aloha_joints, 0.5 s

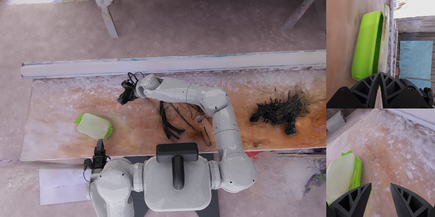R joints -11 -90 -18 -64 109 26 6, 418 270 112, 4 76 -65, 81 -41 -42, 30. L joints 153 -92 -121 -113 -105 26 -22, 202 380 63, 97 8 -24, 24 3 97, 8. Camera -10 32 1239, 31 0 -95, -4 -100 -2
[2.666, -1.611, -2.117, -1.978, -1.831, 0.461, -0.389, 0.09, -0.193, -1.576, -0.307, -1.115, 1.905, 0.462, 0.104, 0.34]

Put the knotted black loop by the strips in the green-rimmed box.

[2.673, -1.599, -2.126, -2.006, -1.853, 0.459, -0.295, 0.26, -0.193, -1.576, -0.307, -1.115, 1.905, 0.462, 0.104, 0.33]
